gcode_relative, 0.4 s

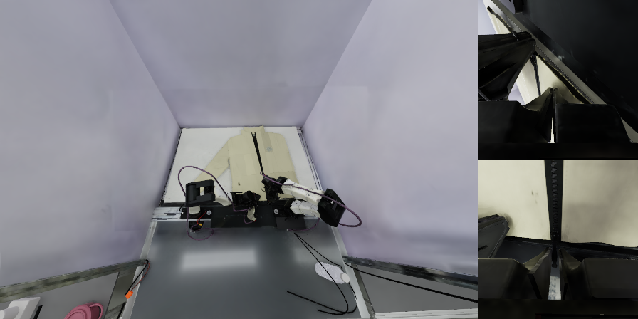R 64 -182 28, -1 10 -100, 7 -99 -10, 9. L 94 -115 26, 6 -78 -62, -11 61 -78, 0. Camera -153 16 959, 51 0 -86, -1 -100 -1

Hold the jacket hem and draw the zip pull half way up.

T1 G91 G1 X20.9 Y2.1 Z2.7 A0.9 B-0.4 C2.1 S0.0
T2 G91 G1 X-1.0 Y3.0 Z-2.2
